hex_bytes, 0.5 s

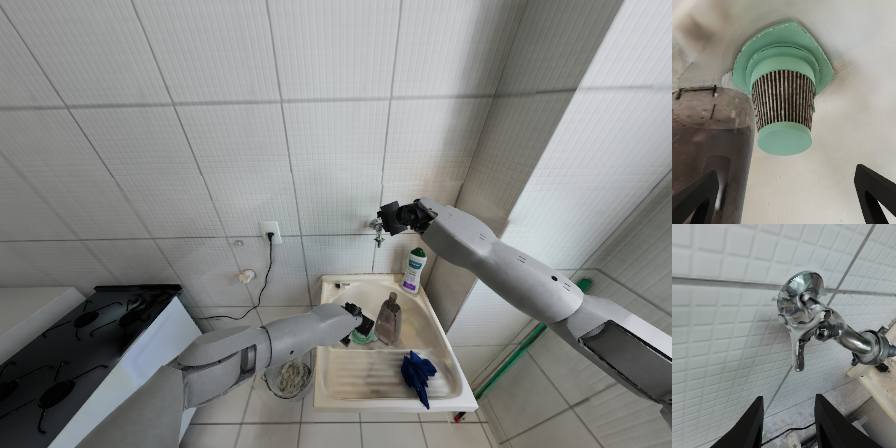R 163 364 601, -24 58 78, 33 80 -50, 30. L 89 829 487, 24 89 39, -79 -5 61, 84. Base. Camera 799, -1 53 85, 100 2 0

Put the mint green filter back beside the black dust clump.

800800800800800800AA68027F79D27E67E38410E0800800800
